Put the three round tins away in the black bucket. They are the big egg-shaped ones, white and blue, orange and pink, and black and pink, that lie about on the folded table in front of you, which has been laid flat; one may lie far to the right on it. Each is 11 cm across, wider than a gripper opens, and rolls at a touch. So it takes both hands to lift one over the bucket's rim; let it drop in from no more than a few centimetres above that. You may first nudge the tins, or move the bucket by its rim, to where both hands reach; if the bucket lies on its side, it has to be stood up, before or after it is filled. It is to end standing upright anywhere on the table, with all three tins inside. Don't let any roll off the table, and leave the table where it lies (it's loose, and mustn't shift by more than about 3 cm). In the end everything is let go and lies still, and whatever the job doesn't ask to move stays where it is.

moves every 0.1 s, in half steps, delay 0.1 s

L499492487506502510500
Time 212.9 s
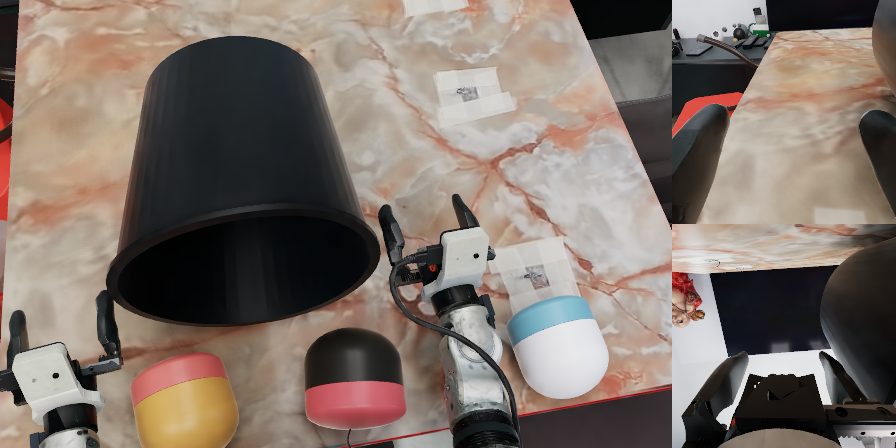C564 R523666340477501597403494477073e535650253 L422669309471509595596509528073e455650222

L498482475514502520500
L500472463519506531500
L501464459524508536500
L509456459526516537500
L520454459525522534500
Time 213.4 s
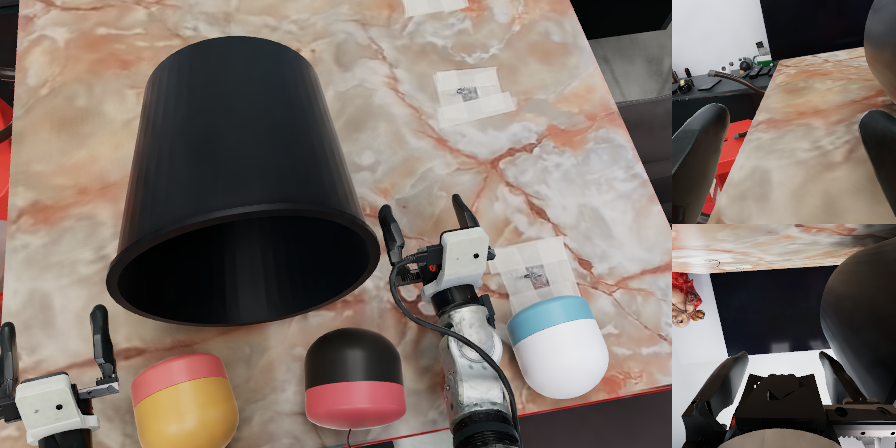C564 R523666340477501597403494477073e535650253 L423663302476490597594524525073e453650219

L534458469521530525500
L544460477519536517500
L547470490514540501500
L542478497508538492500
L529488500505528489500
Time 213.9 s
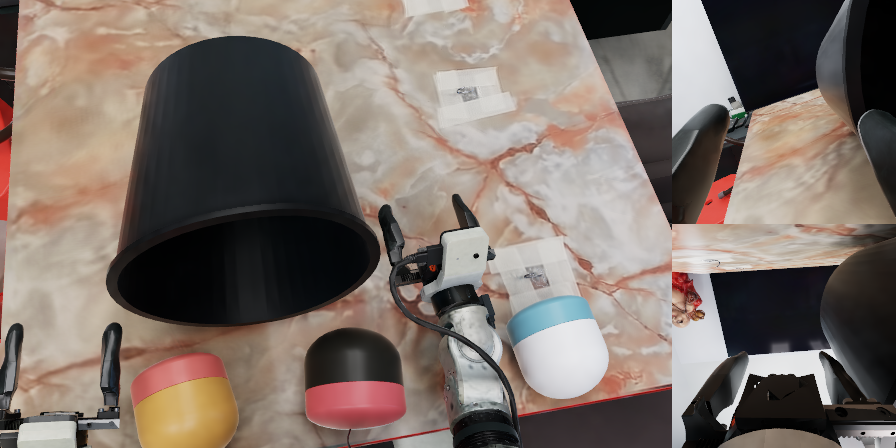C564 R523666340477501597403494477073e535650253 L431656299502476597594532506073e449648218

L522494501501522486500
L518498502501520486500
L514500503499518485500
L511500505499516485500
L510502502499514485500
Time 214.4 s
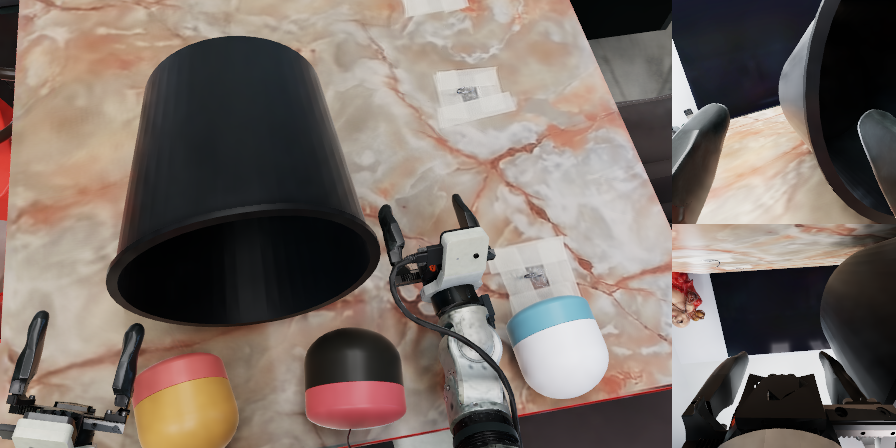C564 R523666340477501597403494477073e535650253 L438654300518473595597522488073e447648220

L509504504499516485500
L509504504497516485500
L503504503498510489500
L498504500497502493500
L494502499
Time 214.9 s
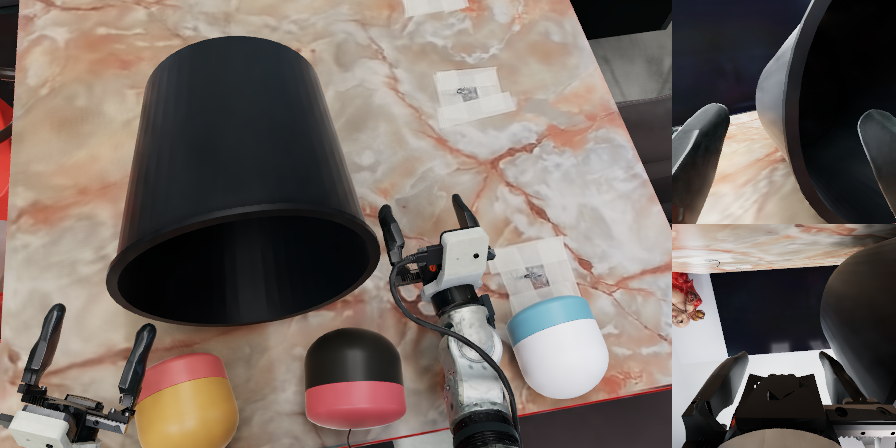C564 R523666340477501597403494477073e535650253 L440654300525471593597514479073e446648222

L494502499
L496502501
L494502499
L496502499
L496500499
hold
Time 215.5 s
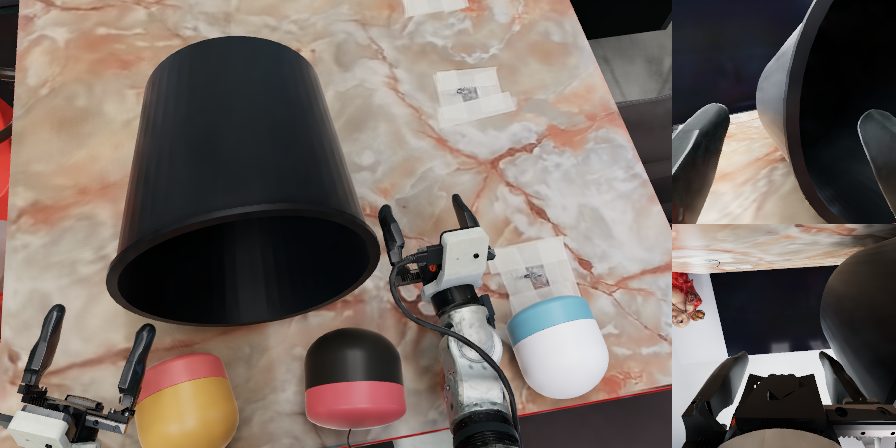C564 R523666340477501597403494477073e535650253 L440654300524471593597513479073e446648222

hold
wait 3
L503508515499500498500
L507514530495500495500
L511522550492498490500
L515524559489498487500
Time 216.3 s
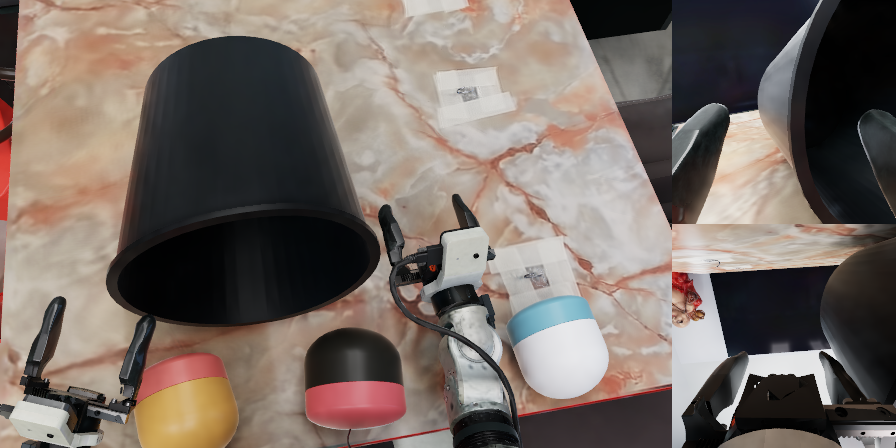C564 R523666340477501597403494477073e535650253 L440655305521471593598509481073e447648226

L519522560490500490500
L518516555491502496500
L515512549494502499500
L515508542
L511508525498502500460
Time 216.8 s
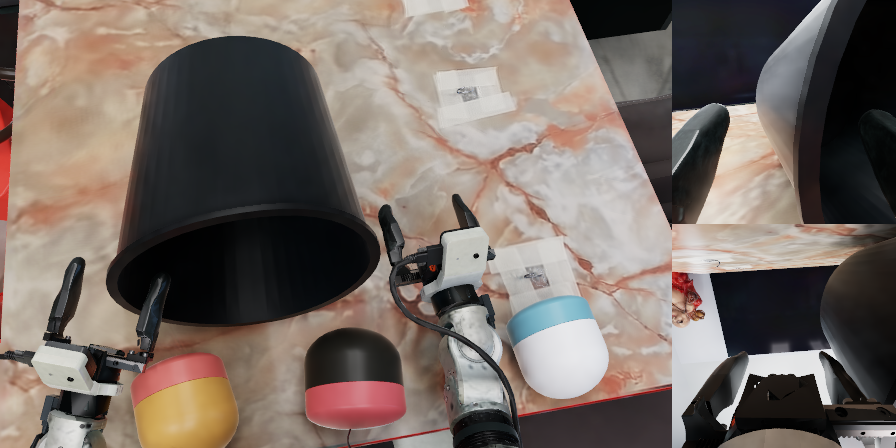C564 R523666340477501597403494477073e535650253 L442657316519474595598504481073e448648235

L508506510498502501460
L508504502500502502460
L510498502500502502460
L509498504500502502472
L514496503501506502487
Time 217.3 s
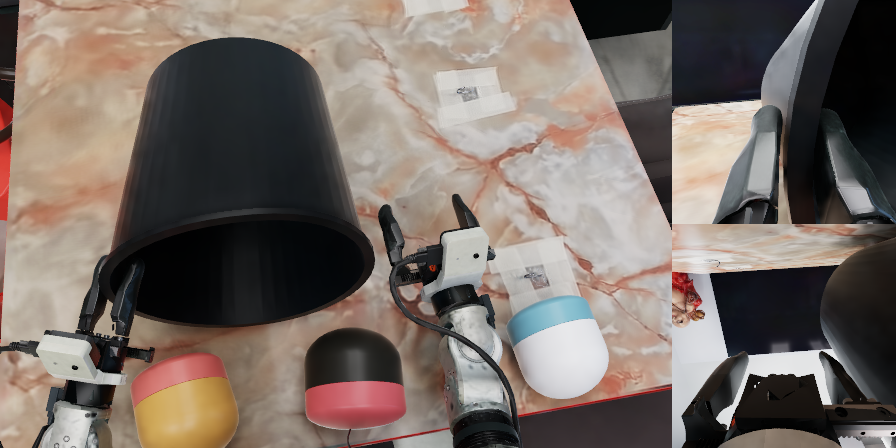C564 R523666340477501597403494477073e535650253 L441657318516475595599503484011e448647238

L512500501500506502489
L510502500500504502489
L506504499500502500489
L500510502495500495490
L493518504493498488490
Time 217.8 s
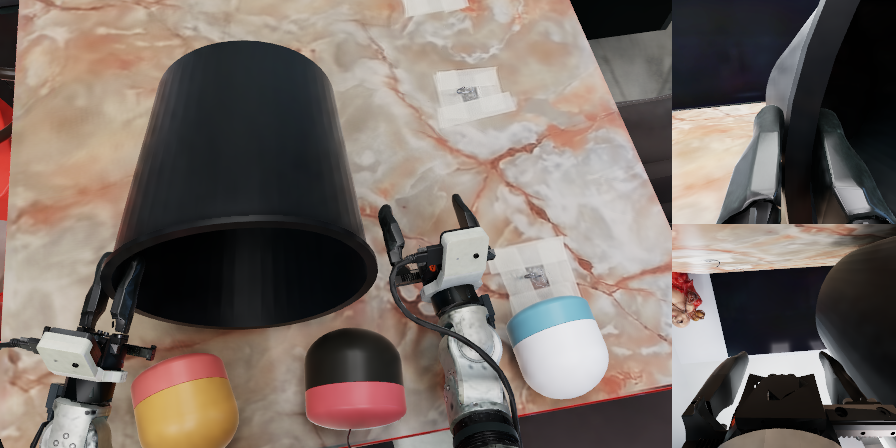C564 R523666340477501597403494477073e535650253 L442657318518474595598504482011e448647237

L482506508486496480490
L477494511481494475490
L480472516480494473490
L477452521484492474490
L481444522484494474490
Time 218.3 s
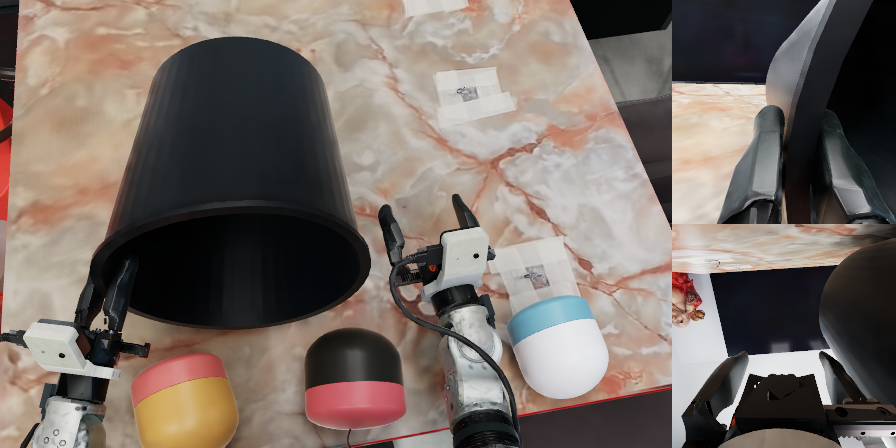C564 R523666340477501597403494477073e535650253 L439657319513486598598488485011e446647232

L479438522484494472490
L481432522482492471490
L483428521482492471490
L485426521480492473490
L486424524479494475490
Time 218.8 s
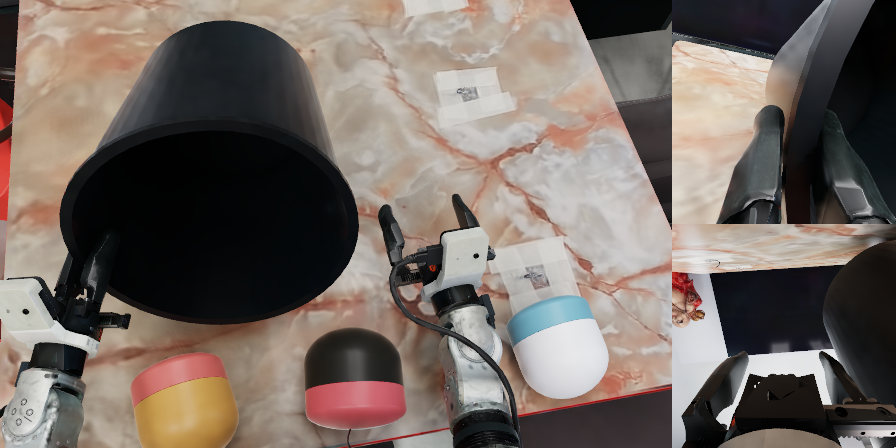C564 R523666340477501597403494477073e535650253 L435650323507506600595470495011e440645230

L491428522476496478490
L496436519473498482490
L500438516471500483490
L502436517469502485490
L507436516467502484490
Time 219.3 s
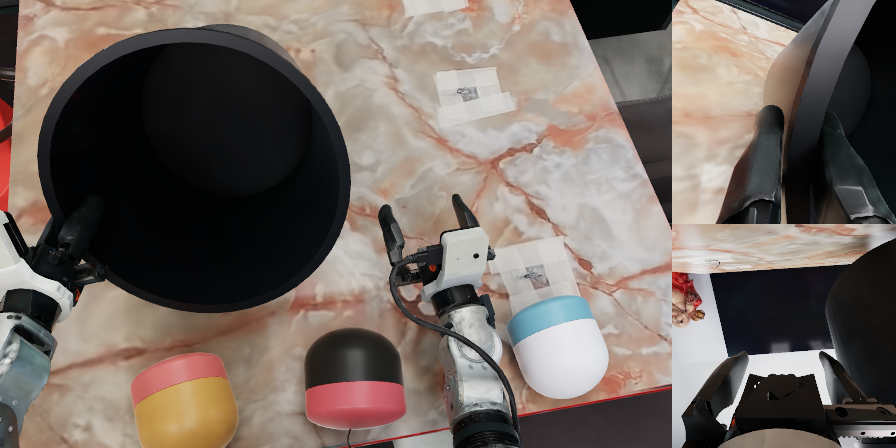C564 R523666340477501597403494477073e535650253 L434642327506532594592461507011e434637241

L507438516467502484490
L509442516466502486490
L510444517464502486490
L516450518464500488490
L520456519464500486490
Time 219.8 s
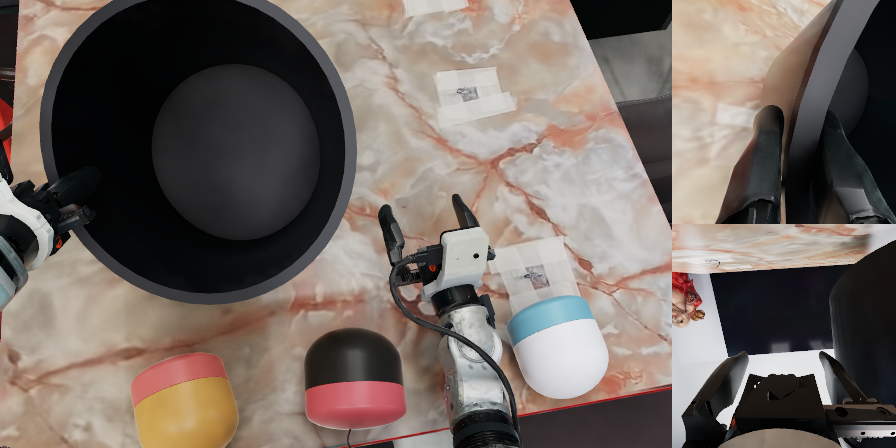C564 R523666340477501597403494477073e535650253 L435635330507561579591463520012e433623257

L526470520470502487490
L528478521476504488490
L526480522484502490490
L520476519492500492490
L518472521498500491490
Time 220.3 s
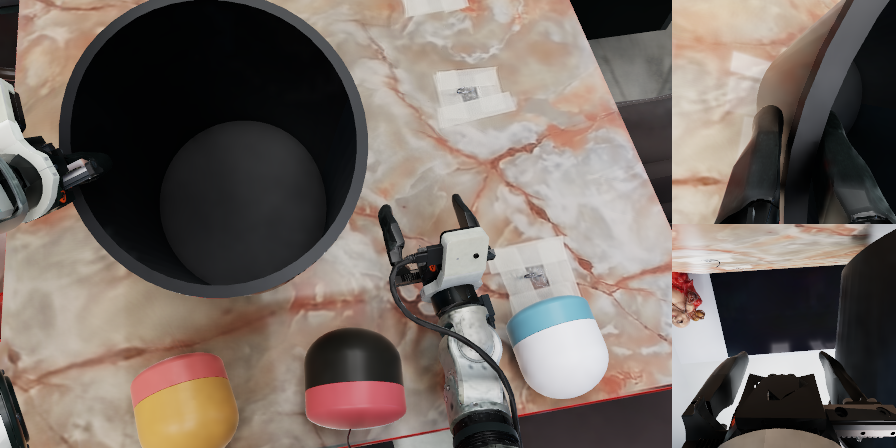C564 R523666340477501597403494477073e535650253 L438635332509578562590467529012e436608266

L521468525500500492490
L522468528499502494490
L518466527502500492490
L512466521508500494490
L507470516510500494490
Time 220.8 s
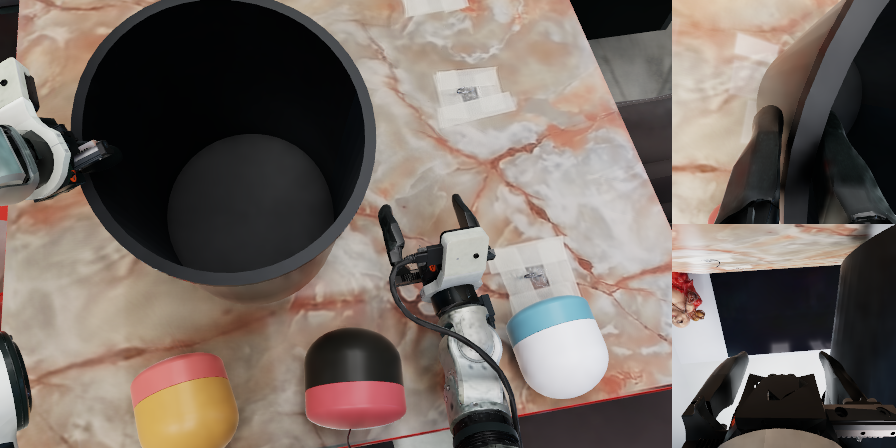C564 R523666340477501597403494477073e535650253 L440636334509583555589469532012e441597269

L510466517513502495490
L516460518514502493490
L516458518514502493490
L515464516512502493490
L513472513510502494490
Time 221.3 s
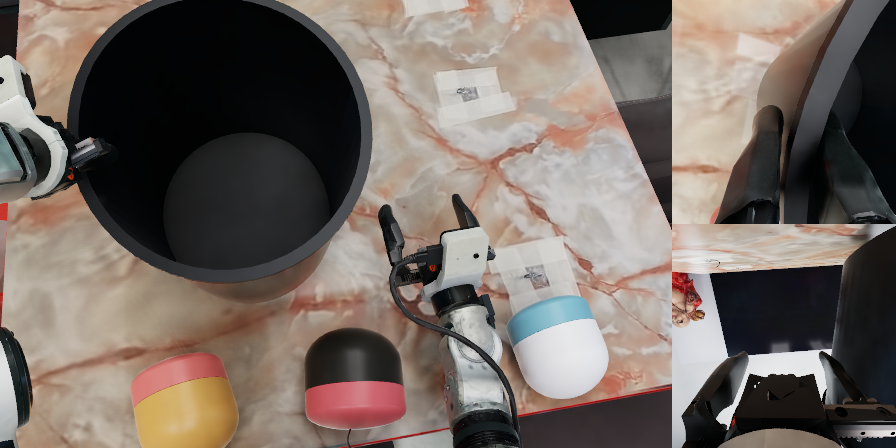C564 R523666340477501597403494477073e535650253 L440634335509582557589468531012e441596269

L508484508505500495490
L501494502
hold
hold
hold
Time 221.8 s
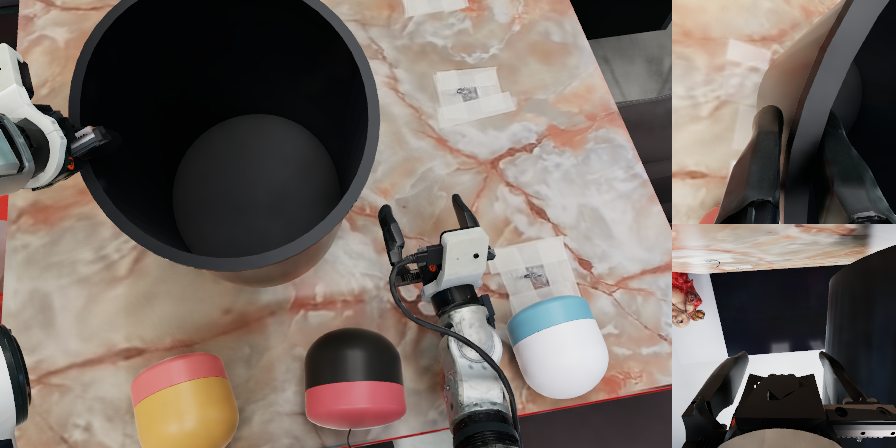C564 R523666340477501597403494477073e535650253 L441632336511580559589465531012e442594269

hold
hold
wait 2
L501502494496496499490
L505502489493492496490
L510502482487486493490
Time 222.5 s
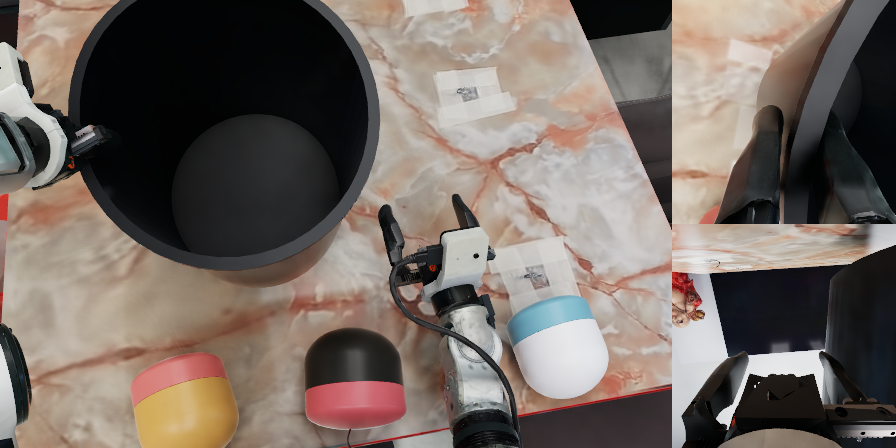C564 R523666340477501597403494477073e535650253 L441632336510581558588466533012e442595270

L517504479484484488490
L519506482484482488490
L514506483484480488490
L507508487484480488490
L503510486484480488490
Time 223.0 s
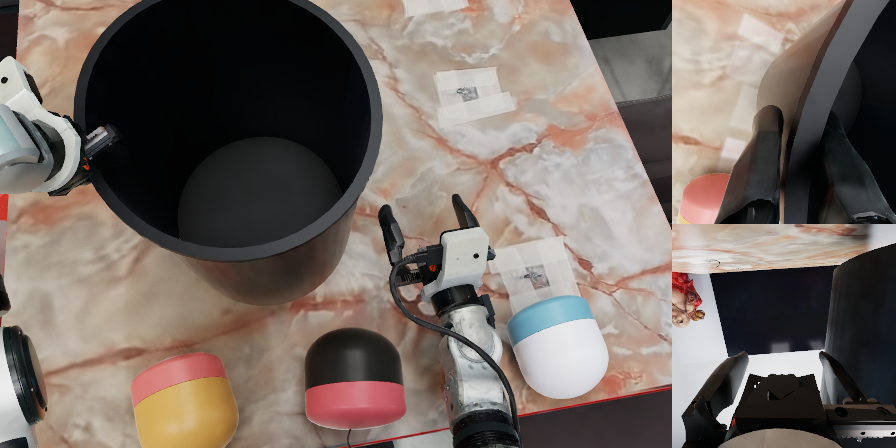C564 R523666340477501597403494477073e535650253 L443634332507587548580466550012e442599270

L501524488484482490490
L500530490485488493490
L499530494489492493490
L499528494492496498490
L495524495e500522502
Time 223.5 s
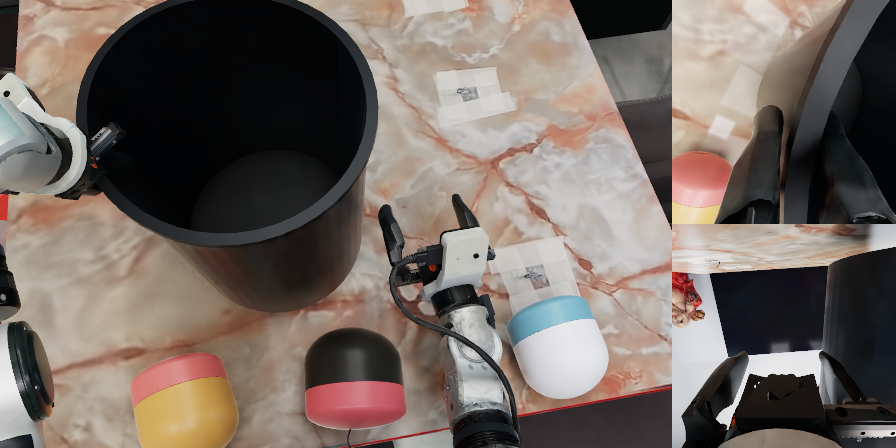C564 R523666340477501597403494477073e535650253 L444637330508591542572466560012e443599271

L497520497
L499518498
L496516499
L499514498
L499508498
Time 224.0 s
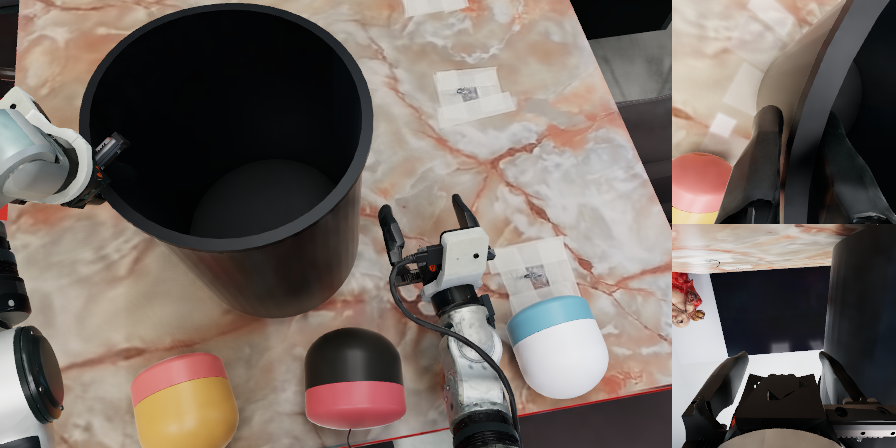C564 R523666340477501597403494477073e535650253 L443642330507591540571467562012e443602271

hold
hold
hold
L500500498502504500528
L500500498502504500528
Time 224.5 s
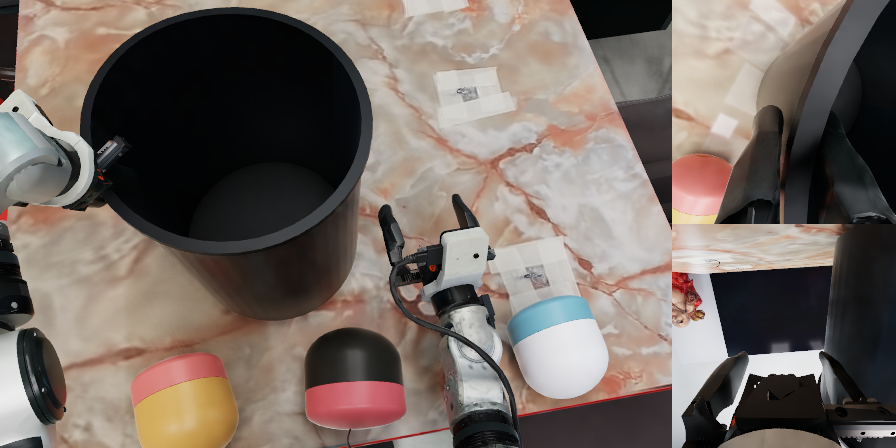C564 R523666340477501597403494477073e535650253 L444641331509590542571465561018e443603271

L495506495497502503521
L491520486490500506500
L489522487490498506500
L494514492495500505500
L500506498
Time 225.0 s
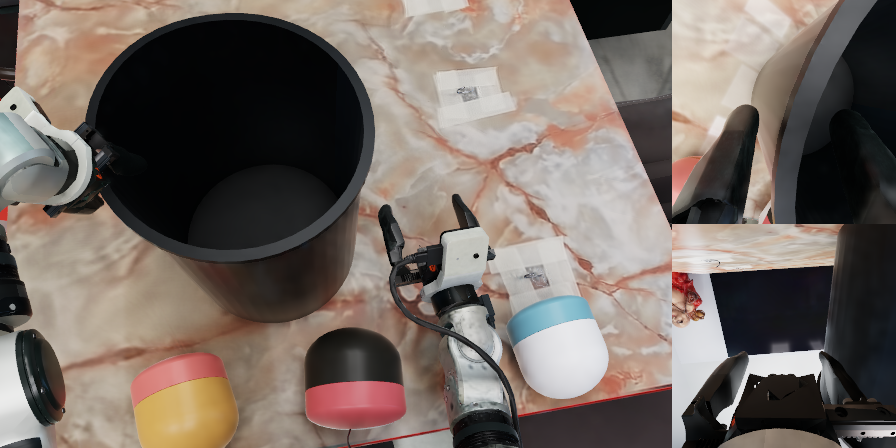C564 R523666340477501597403494477073e535650253 L443641330508590542572466560039e443603271

L498478491498500501517
L497450485498500500517
L501424486501500496526
L501416486503500497518
R493498488495494495500 L481446496513504499510
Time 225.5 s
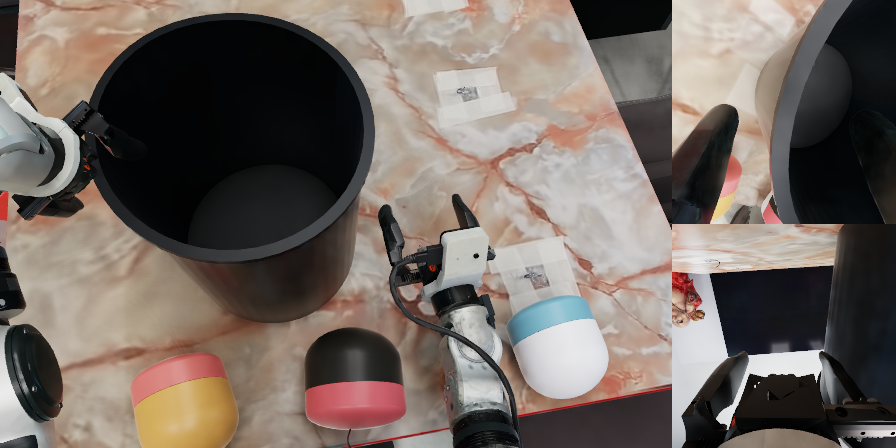C564 R523666340477501597403494477073e536650251 L443631328506591541573468561071e442601270

R483494476493486488500 L466478505521510499500
R469490464488476481500 L450494511532518503500
R462484460489470477500 L444498512537522510500
R459484456487468476500 L448506504536526514500
R457484453487468476500 L455504500537526517500
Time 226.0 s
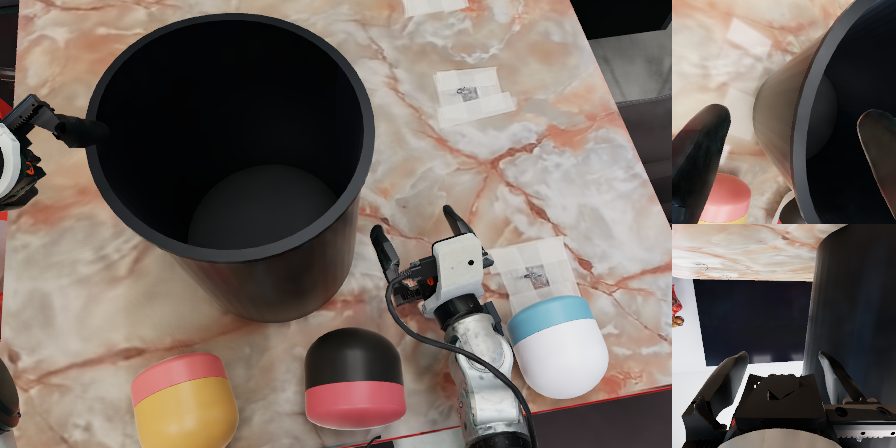C564 R518665332464513592407503463073e539650245 L432629330510580559579457544072e435602266

R455486453489468477500 L465504492535528518500
R457488453489468477500 L470500487534530520500
R460490452489470477500 L476500480533532524500
R460490452489470477500 L481506475531532526500
R462492452491470477500 L490508473529532525500
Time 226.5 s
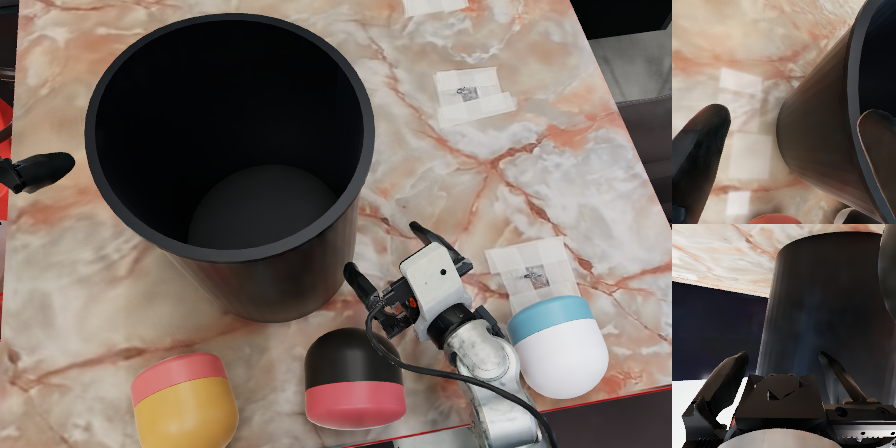C564 R509662322446528580420514441073e545649241 L425633325514567573591463516072e426611255

R462494452491470477500 L492506472529532525500
R464498453493472478500 L497508469527534525500e465514420
R464500453493472478500 L497506467527534525500e471506420
R465500455493472478500 L504508464527536527500
R467502457493472478500 L507510463525536526500
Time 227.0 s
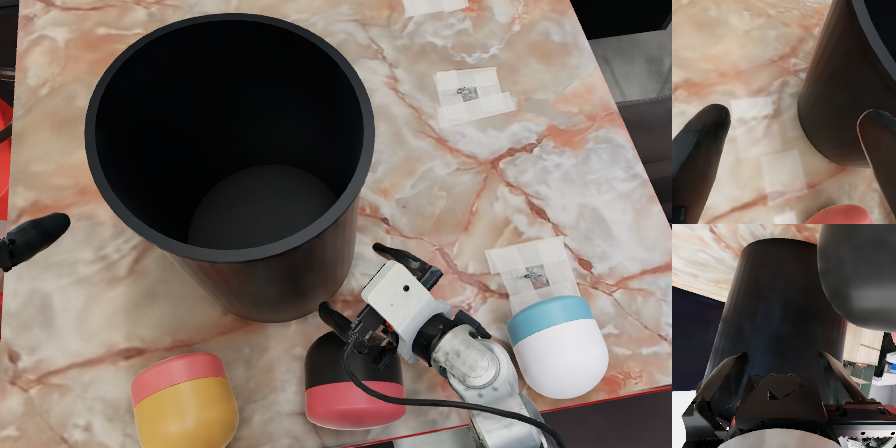C564 R500661312435541564439522424073e550647242 L424639316523558578597479487072e419615239

R466500459495474478500 L505508462525536526500
R466502459497476479500 L501506461524536528500
R468502460497476479500 L501508461522536528500
R468504462497476477500 L501506461522536528500
R469506464497476477500 L501506461520536527500
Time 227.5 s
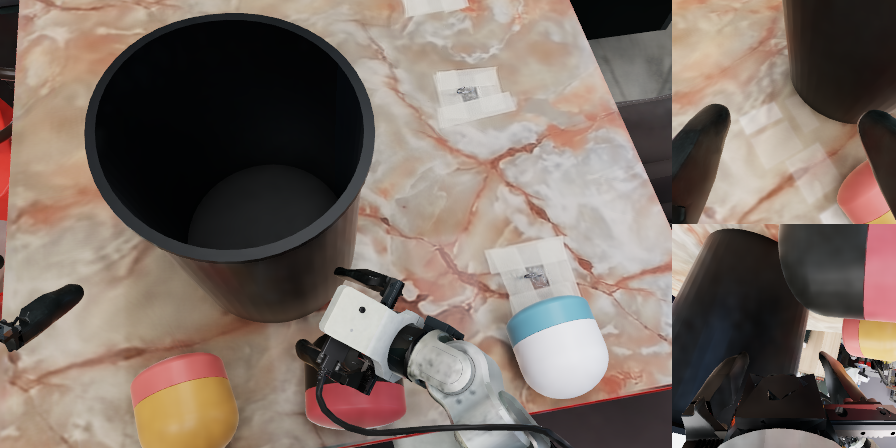C564 R492661303431553549460529413073e552646248 L427646306536554576591497458072e418616226

R472508463499478479500 L499510459520538529500
R474510463499480479500 L501512459518538529500
R473510465499480479500 L499518459516538528500
R472512469499480477500 L497522458514538530500
R474514469499480477500 L497526458512538529500
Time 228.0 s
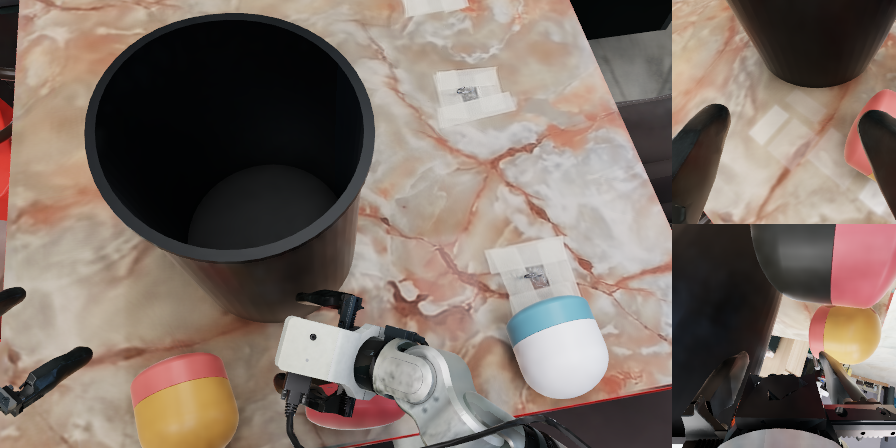C564 R484661295431563536481533407073e550644257 L430652296549555568573517433072e418617219

R476516470499482477500 L500534455508538527500
R476516470501482480500 L501540453507538524500
R476516470501484480500 L503542453505540524500
R476514472500484482500 L502540457503538521500
R487512485499492485500 L497528469503524515500
